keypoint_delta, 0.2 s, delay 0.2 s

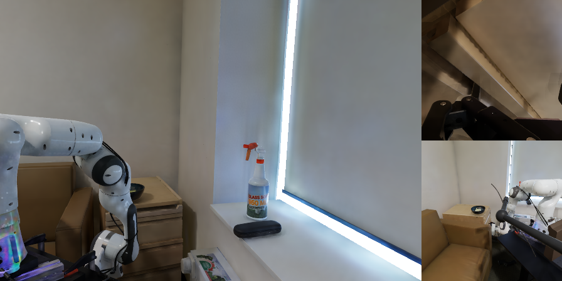R -390 690 1361, 12 17 98, 50 -86 9, 90. Camera 498, 0 11 99, 100 -3 0

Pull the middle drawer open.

R504493490494495504500487500
